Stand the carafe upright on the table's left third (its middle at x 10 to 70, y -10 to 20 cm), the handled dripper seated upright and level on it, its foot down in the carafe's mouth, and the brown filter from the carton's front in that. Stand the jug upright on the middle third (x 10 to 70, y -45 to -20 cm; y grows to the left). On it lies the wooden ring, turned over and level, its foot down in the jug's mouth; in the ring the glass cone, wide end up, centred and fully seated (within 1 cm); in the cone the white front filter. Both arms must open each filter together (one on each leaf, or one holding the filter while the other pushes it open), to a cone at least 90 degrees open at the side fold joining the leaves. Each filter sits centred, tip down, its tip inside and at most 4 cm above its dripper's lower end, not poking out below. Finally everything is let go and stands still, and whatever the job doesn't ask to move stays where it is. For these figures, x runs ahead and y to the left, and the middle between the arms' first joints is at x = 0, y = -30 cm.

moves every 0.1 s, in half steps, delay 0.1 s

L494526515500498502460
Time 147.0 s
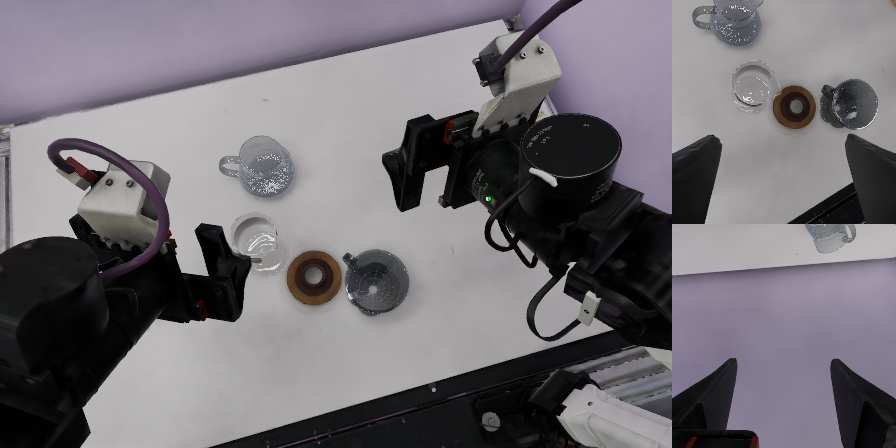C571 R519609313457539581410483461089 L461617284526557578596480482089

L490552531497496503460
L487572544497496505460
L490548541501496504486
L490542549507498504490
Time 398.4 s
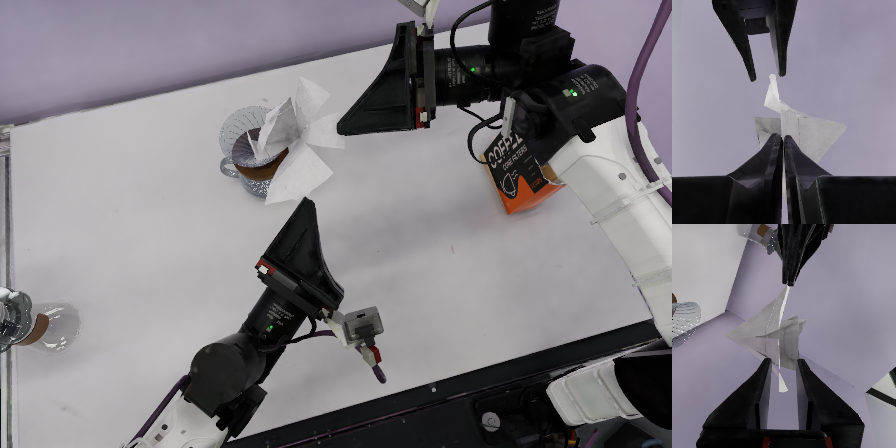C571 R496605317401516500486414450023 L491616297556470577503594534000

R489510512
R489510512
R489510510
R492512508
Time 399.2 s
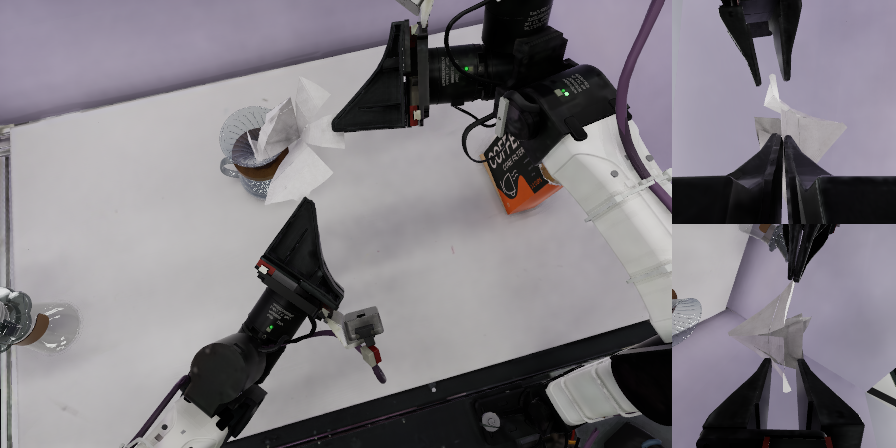C571 R495606318401516501486415449023 L491616297556470577503594534000

hold
hold
hold
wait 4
R501502496500498500483
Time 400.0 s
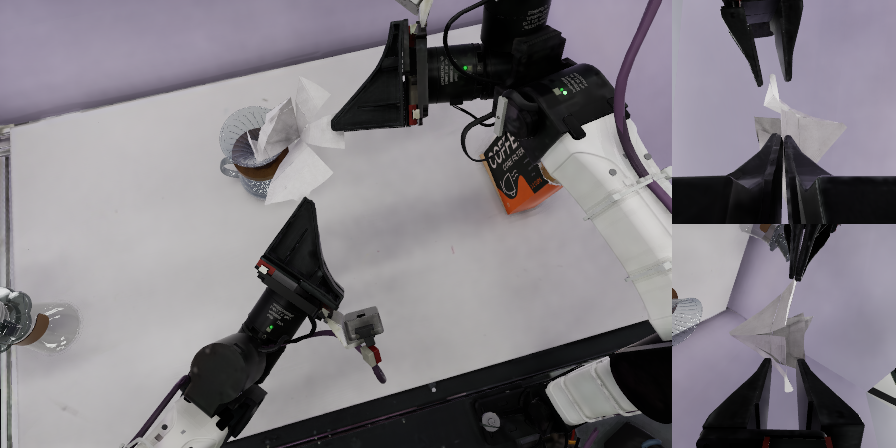C571 R495606318401516502486415449023 L491616297556470577503594534000

R499502496500498500483
R500504494500498500489
R500504492
R500504494
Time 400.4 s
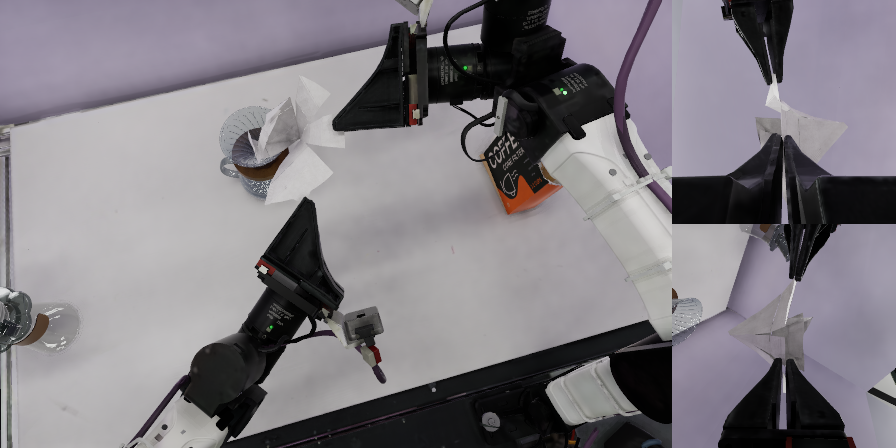C571 R494606318401516501486415449003 L491616297556470577503594534000

R500504494
R500504494
R500504494
R500504494
R500504494
R501504494
R501504496
R501502496
R501498496
R501496496
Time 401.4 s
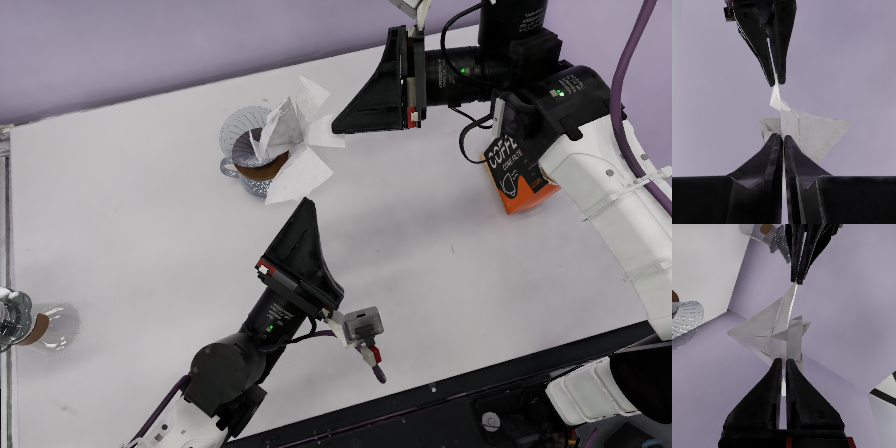C571 R494607318401516501486414450003 L491616297556470577503594534000

R501496496
R501494496
R501494496
R501494496
R501496496
R500496498
hold
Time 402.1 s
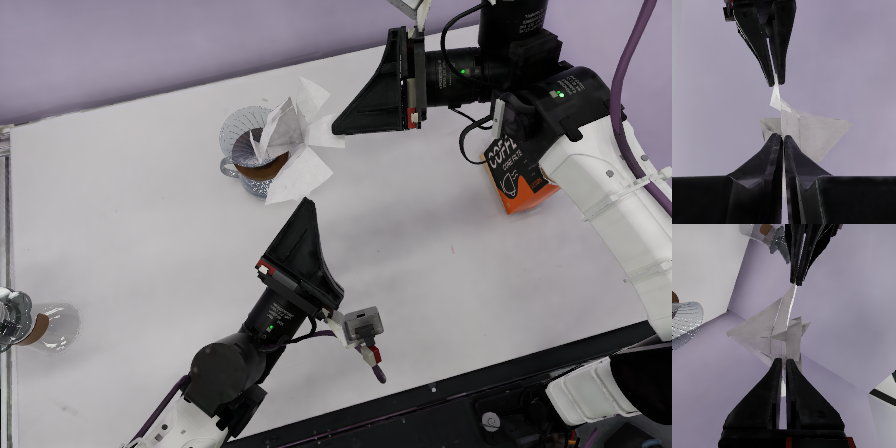C571 R494607318401516501486415450003 L491616297556470577503594534000

hold
hold
R500498500500500500496
hold
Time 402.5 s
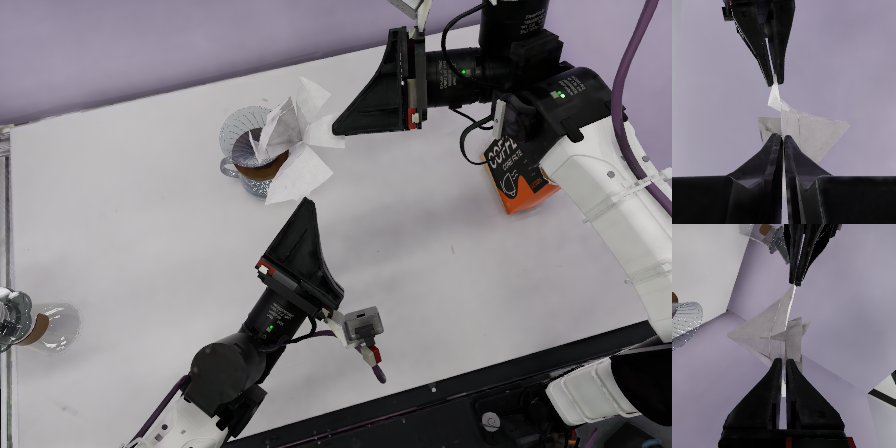C571 R494607317401516501486415450002 L491616297556470577503594534000

hold
hold
hold
R500498500500500500508
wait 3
R500498498509506496500
R501496496518510494500
R500494494525516492500
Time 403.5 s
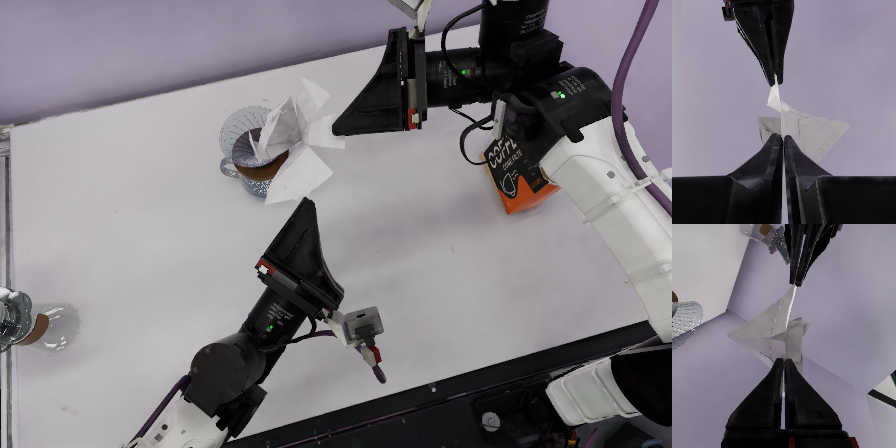C571 R494606317401516501486415449001 L491616297556470577503594534000

R501496494529520493500
R501502494529524493500 L500504502
R501506496529526493500 L500508502
R502506500528528495500 L499508504
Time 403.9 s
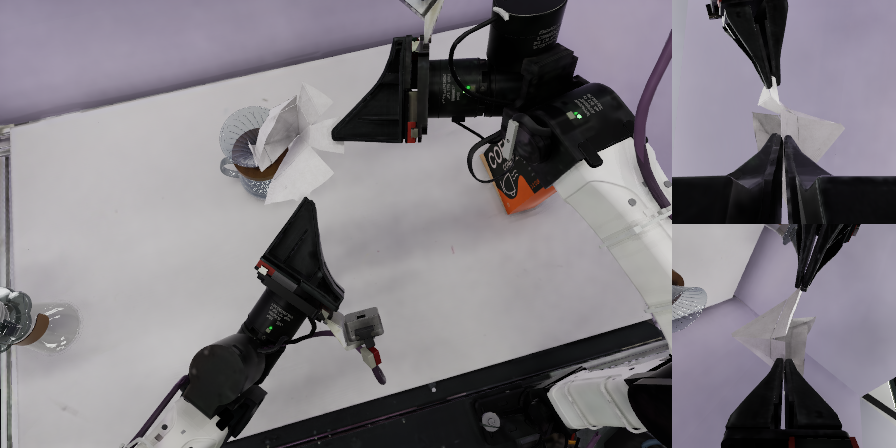C571 R494605315402518511479424439001 L491615296557469576504593536000

R501504504530528497500 L497508503
R502504507527530499500 L497508505
R500504508527530501500 L497506505
R499502510520524501500 L497506503
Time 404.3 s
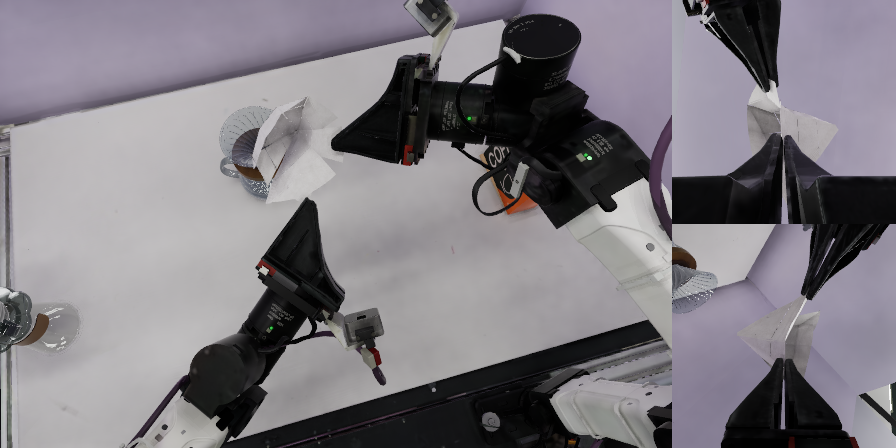C571 R495605312405518524471433432001 L492616296557469576504594535000

R500500515514518502500 L498504501
R500498516508512502500 L498502501
R500500516503508503500 L498502501
R500502515502506500500
